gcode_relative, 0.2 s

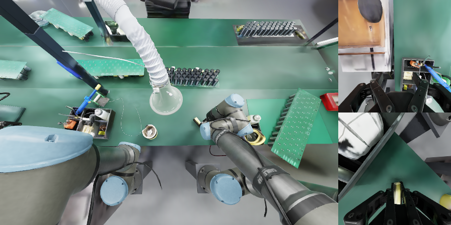R 337 -232 35, -18 26 -95, -54 78 31, 21. L 216 693 249, 0 0 -100, 100 -1 0, 87. Camera 163 10 789, 33 -1 -94, -1 -100 1

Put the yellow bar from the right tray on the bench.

T1 G91 G1 X-0.1 Y0.1 Z-7.6 A0.0 B0.0 C0.0 S10.8
T2 G91 G1 X0.0 Y0.0 Z0.0 A0.0 B0.0 C0.0 S87.6
